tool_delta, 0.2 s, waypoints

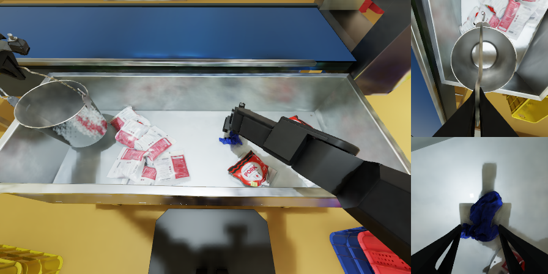R 137 636 391, 4 98 17, 96 1 -27, 69. L -539 298 375, -3 99 13, 10 13 -99, 3. Base. Camera 682, -1 87 50, 100 1 0

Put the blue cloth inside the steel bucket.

R501502516499501500502 L521501488500501492497 B500500500
